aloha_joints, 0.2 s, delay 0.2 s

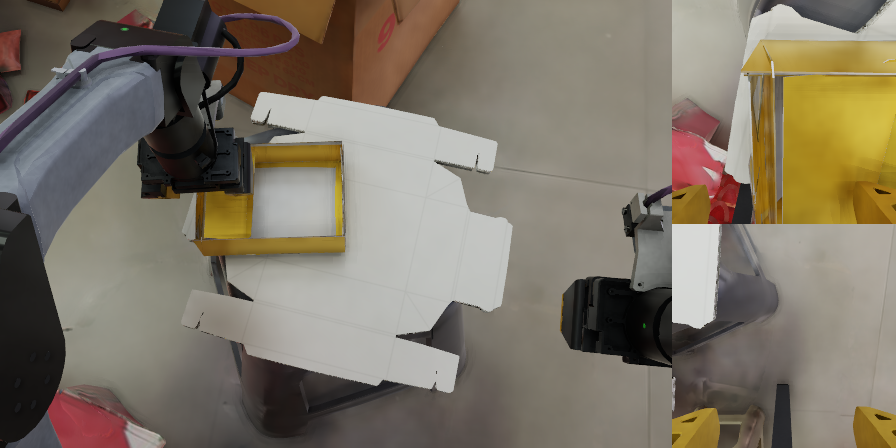R joints -2 73 54 -55 -1 -2, 259 -239 132, 28 0 -96, 0 -100 0, 56. L joints -7 117 87 -59 0 -15, 382 185 55, 1 -1 -100, 14 -99 1, 60. Camera 118 7 700, 34 4 -94, 10 -99 0
[-0.116, 2.045, 1.517, -1.031, 0.005, -0.262, 0.64, -0.038, 1.273, 0.948, -0.966, -0.010, -0.038, 0.60]

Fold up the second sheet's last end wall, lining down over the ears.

[-0.127, 2.114, 1.494, -0.971, 0.005, -0.265, 0.66, -0.038, 1.273, 0.948, -0.966, -0.010, -0.038, 0.61]
